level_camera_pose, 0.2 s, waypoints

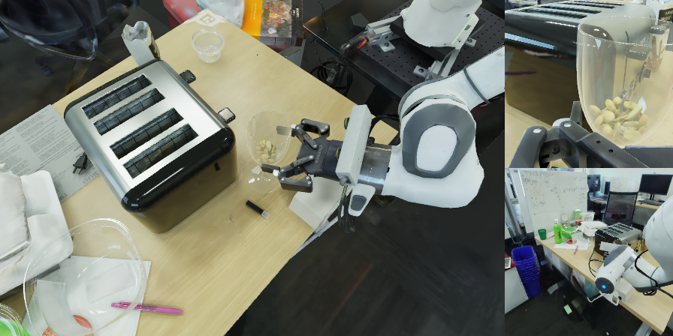R 38 500 301, -91 22 35, 35 -2 94, 87. Camera 632, 1 89 46, 100 -1 0
R509625325409522535535498594087

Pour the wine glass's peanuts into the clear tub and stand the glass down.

R506627324407521531532500595088
